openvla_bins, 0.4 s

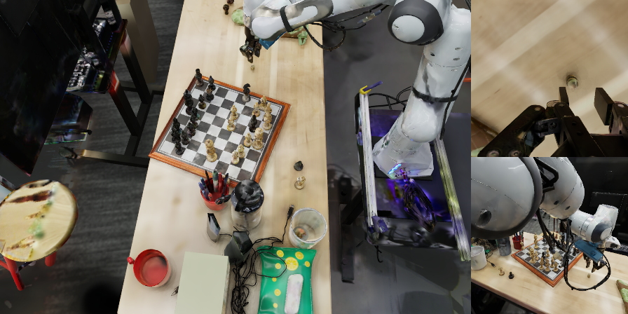R 67 -369 1344, 0 47 88, -65 67 -36, 34. Camera 1101, -1 -46 -89

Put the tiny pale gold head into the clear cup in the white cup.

126 133 144 128 128 128 100
